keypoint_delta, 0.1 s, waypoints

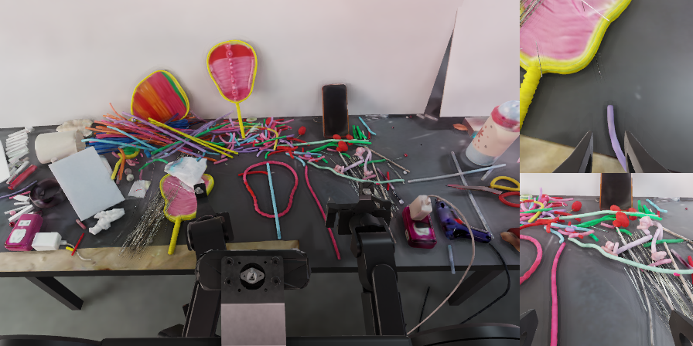R 208 662 468, -2 36 93, 100 0 2, 99. L -144 695 416, -17 80 57, 97 2 26, 23. Camera 745, -2 76 65, 100 3 0

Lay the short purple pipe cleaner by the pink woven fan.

R498498500 L502500496505499502496500499
